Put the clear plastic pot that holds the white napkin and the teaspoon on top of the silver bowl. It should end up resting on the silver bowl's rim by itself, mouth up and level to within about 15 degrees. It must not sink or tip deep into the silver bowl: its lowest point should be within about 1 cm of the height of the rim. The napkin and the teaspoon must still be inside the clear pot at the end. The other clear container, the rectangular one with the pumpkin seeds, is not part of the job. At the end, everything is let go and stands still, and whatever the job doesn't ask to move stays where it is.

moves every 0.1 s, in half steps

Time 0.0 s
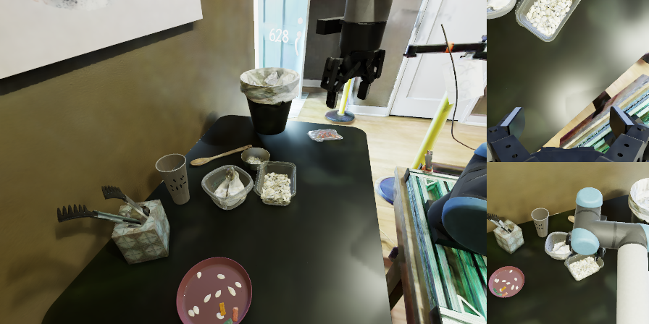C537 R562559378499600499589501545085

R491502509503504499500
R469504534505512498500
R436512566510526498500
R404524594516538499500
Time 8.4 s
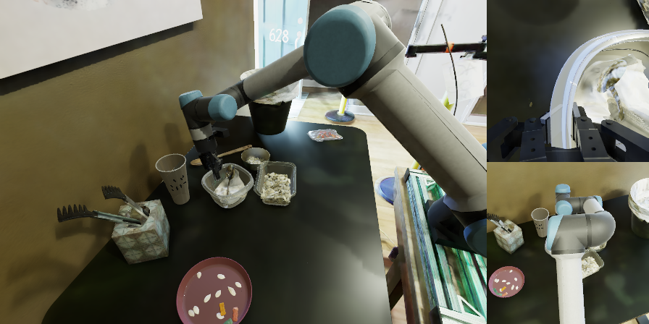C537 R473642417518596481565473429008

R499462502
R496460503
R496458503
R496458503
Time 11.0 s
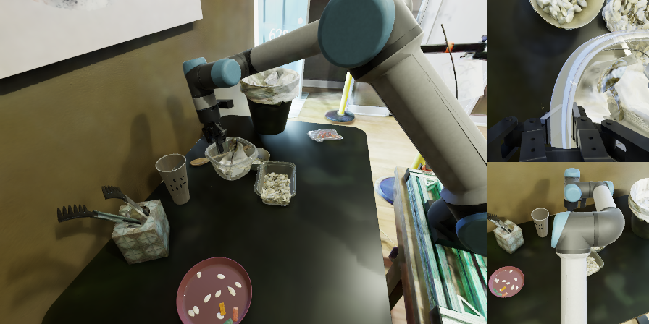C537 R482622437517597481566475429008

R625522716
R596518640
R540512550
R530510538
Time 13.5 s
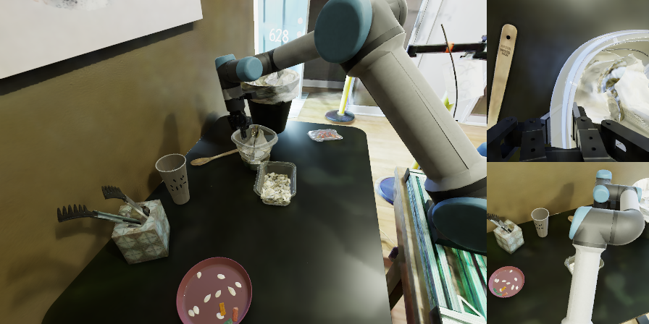C537 R498628463517597481566475429008

R501506498
R501508498
R500506500
R500506500
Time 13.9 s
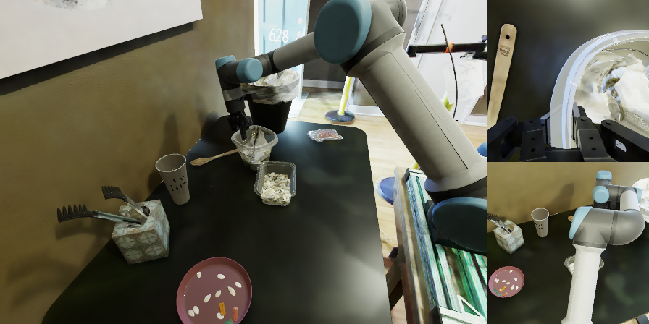C537 R498629462517597481566475429008

R501506498
R500508500
R500508500
R500504500
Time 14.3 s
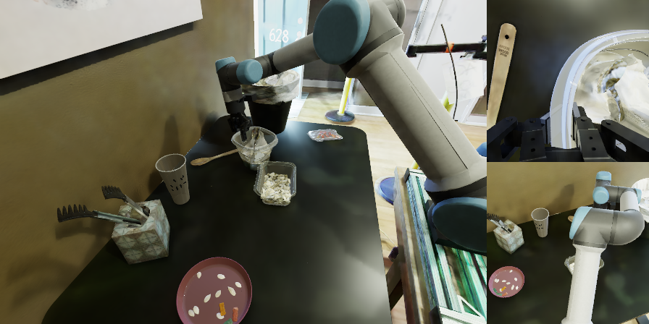C537 R498630462517597481566475429008

hold
hold
hold
R500500500500500500532
R500500500500500500532
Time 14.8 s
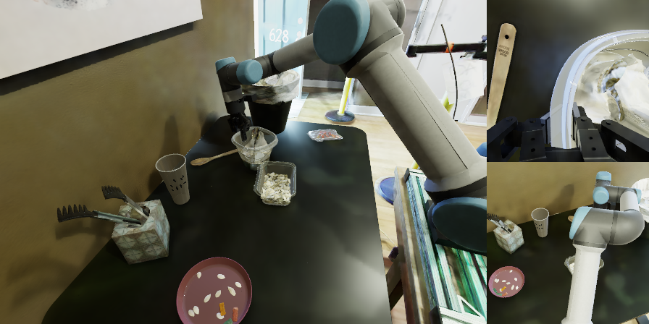C537 R498630462517597481566475429013

R500500500500500500532
R500500500500500500521
R500500500500500500509
hold
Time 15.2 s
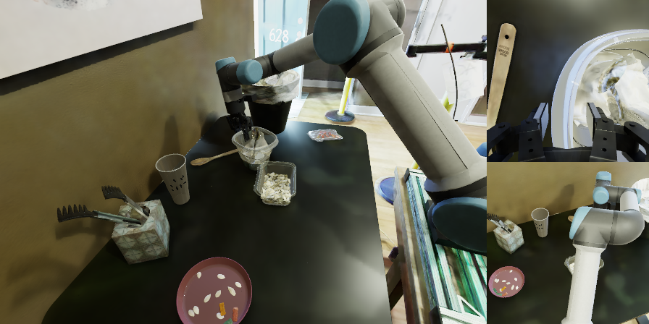C537 R498630462517597481566475429040

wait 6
R497488501
R495476504
R495466506
R495464506
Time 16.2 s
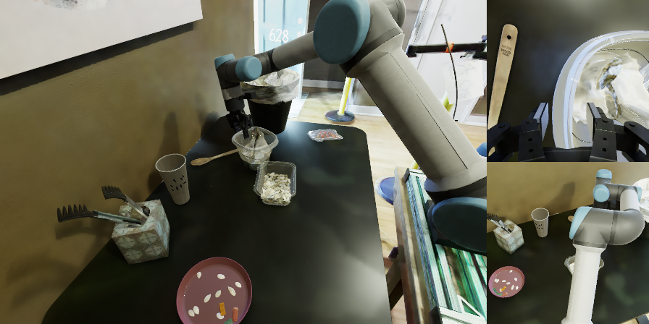C537 R498627463517597481566474429040

R493462505
R492460507
R495466506
R495466506
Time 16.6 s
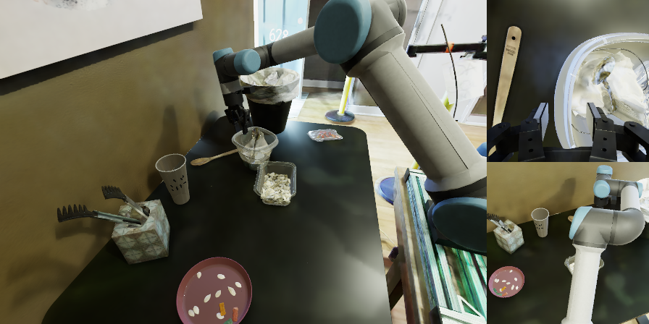C537 R497622464517597481566474429040

R495464506
R492458507
R492458507
R492458507
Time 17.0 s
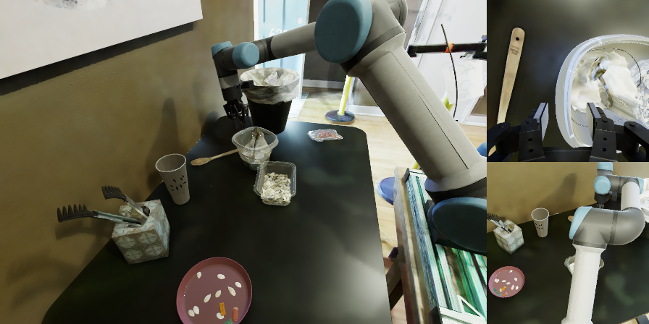C537 R496617465517597481565474429040

R492456507
R495466506
R496478503
R497488501
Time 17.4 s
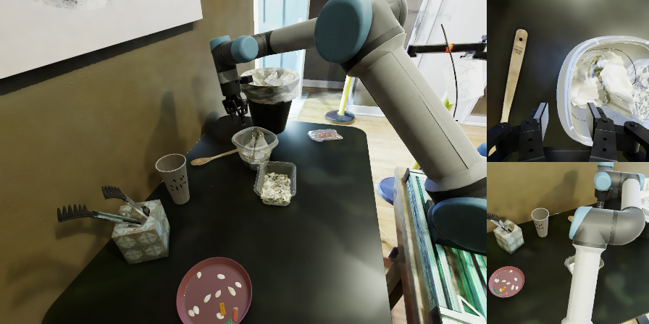C537 R495613466517597481566474429040

R498490499
R497490501
R498492499
R498494499
hold
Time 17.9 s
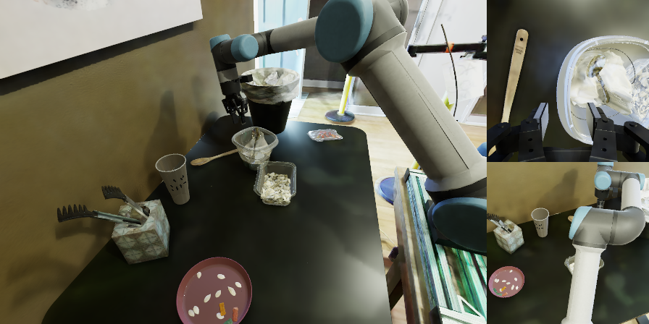C537 R495612466517597481566475429040

hold
hold
hold
hold
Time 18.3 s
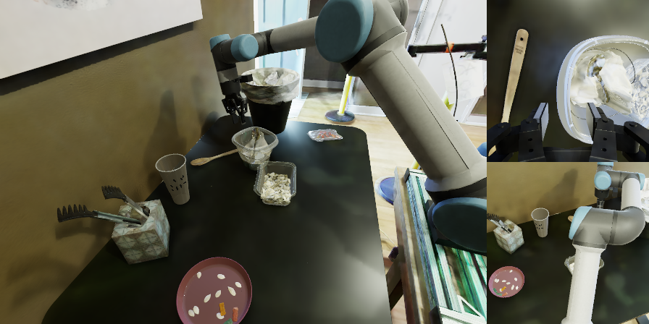C537 R495612466517597481566475429040

hold
hold
hold
hold
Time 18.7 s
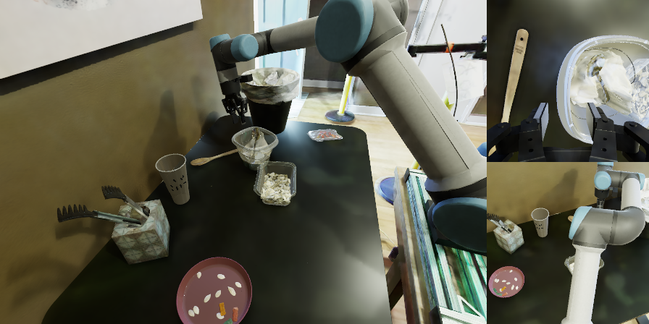C537 R495612466517597481566475429040

hold
hold
hold
hold
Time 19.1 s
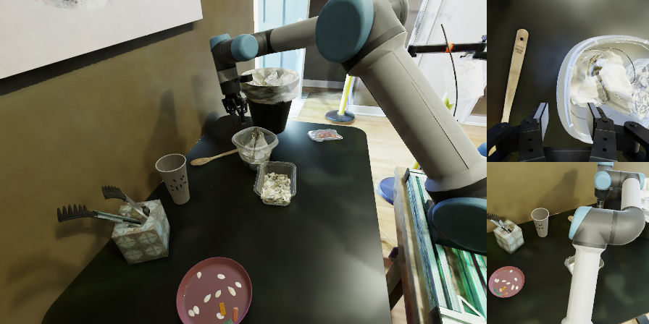C537 R495612466517597481566475429040

done
